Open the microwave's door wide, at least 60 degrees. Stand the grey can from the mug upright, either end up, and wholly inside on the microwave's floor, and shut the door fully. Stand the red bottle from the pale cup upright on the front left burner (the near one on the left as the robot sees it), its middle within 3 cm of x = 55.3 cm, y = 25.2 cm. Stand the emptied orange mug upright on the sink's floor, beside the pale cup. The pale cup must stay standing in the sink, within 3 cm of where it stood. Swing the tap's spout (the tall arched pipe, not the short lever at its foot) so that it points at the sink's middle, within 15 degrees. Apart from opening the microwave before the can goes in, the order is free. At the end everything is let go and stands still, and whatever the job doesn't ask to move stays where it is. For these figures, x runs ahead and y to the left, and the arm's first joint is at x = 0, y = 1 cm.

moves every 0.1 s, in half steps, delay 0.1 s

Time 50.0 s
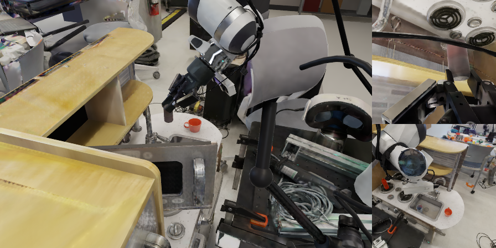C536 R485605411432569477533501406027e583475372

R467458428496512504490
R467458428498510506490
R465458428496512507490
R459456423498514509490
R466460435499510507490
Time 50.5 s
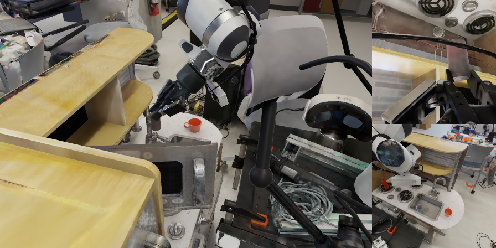C536 R477603398428567481525500403027e582474367

R459460437499510507490
R450458439499510507490
R438456437499512510490
R449462455501510508490
R438470461500508506490
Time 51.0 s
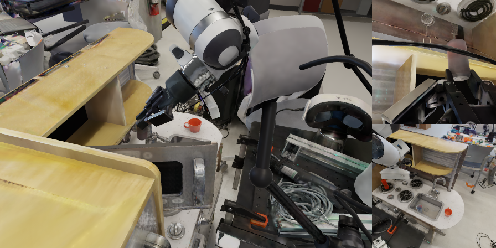C536 R469599384425565485520500402027e581474362

R426476469500508506490
R421482475500508506490
R409490479500508506490
R404496485502508504490
R413496492502506504490
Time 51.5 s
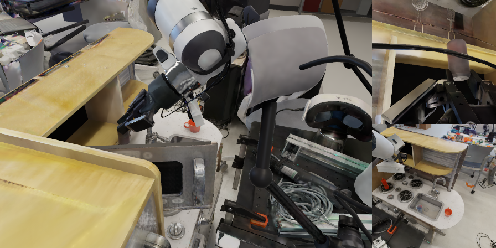C536 R458598378424563487516500401027e576477360

R419496498500506503490
R426494502
R434492503500506503490
R441488501499506504490
R448486499497506503490
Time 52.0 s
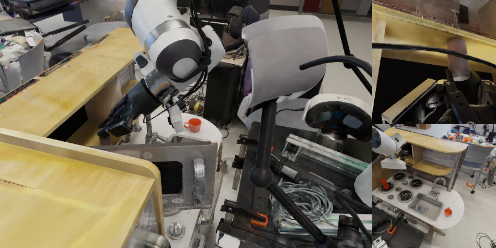C536 R448600377423563489515501401027e569482359

R455484500
R463488502
R467494501
R470498500
R473502500
